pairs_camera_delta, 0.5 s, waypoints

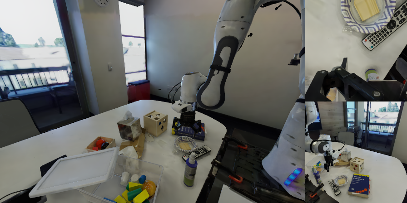R 182 191 677, 1 93 36, 96 9 -27, 87. Camera 603, -2 -93 -37

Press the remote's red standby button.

position x=+8 y=-8 z=-3 rotation rx=+0.3 ry=-0.5 rz=-0.6 grip=-1
